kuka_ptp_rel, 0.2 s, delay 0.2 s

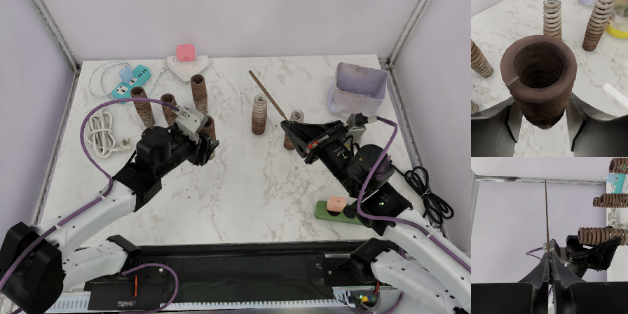R joints 35 43 32 15 2 89, 241 -90 330, 82 56 9, 8 4 -100, 3. L joints -31 61 32 16 8 5, 298 99 191, 75 -62 -23, -64 -77 -4, 47. Camera -184 15 936, 49 1 -87, 2 -100 -1

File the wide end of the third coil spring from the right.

R: PTP_REL {A1 -2.18, A2 -0.11, A3 0.08, A4 -0.30, A5 0.01, A6 -0.10}
R: GRIP(0.0)
L: PTP_REL {A1 -0.43, A2 1.92, A3 4.47, A4 -10.22, A5 1.21, A6 9.93}
L: GRIP(1.3)
